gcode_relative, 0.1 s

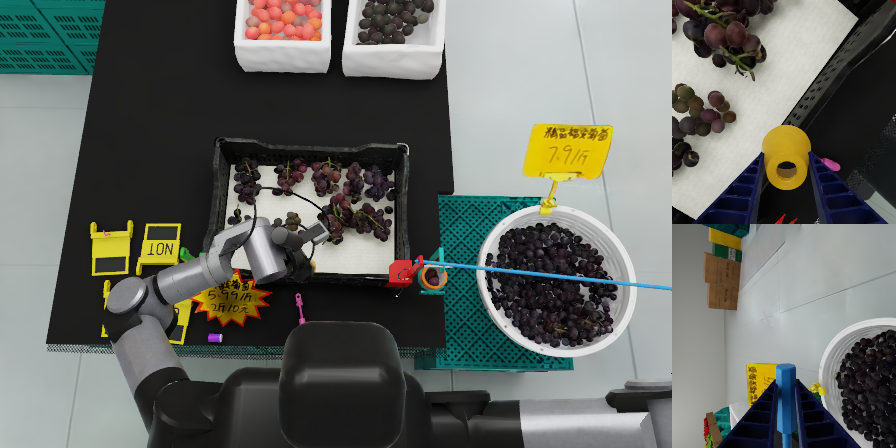R 258 -790 342, 76 -42 -49, -54 1 -84, 17. L 348 53 177, 13 -30 -95, -80 -59 7, 41. Camera 79 -8 1394, 29 -1 -96, 1 -100 2

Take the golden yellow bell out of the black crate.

T1 G91 G1 X0.0 Y0.0 Z0.0 A0.0 B0.0 C0.0 S0.0
T2 G91 G1 X-19.6 Y-11.7 Z-5.0 A0.1 B-0.9 C-6.4 S24.4
